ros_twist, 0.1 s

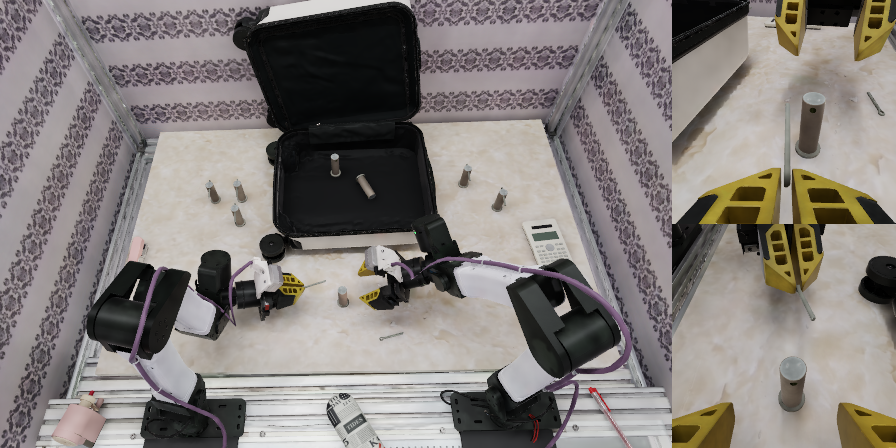R 235 -42 95, -1 89 -45, 100 0 -1, 50. L 242 96 74, 20 -95 -24, -98 -21 1, 3. Camera -174 -15 977, 54 3 -84, -2 -100 -4

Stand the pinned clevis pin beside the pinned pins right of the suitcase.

right_twist: {linear: {x: 0.002, y: 0.009, z: -0.008}, angular: {x: 0.00, y: 0.00, z: 0.00}}
right_gripper: {position: 0.051}
left_twist: {linear: {x: 0.000, y: 0.000, z: 0.000}, angular: {x: 0.00, y: 0.00, z: 0.00}}
left_gripper: {position: 0.000}
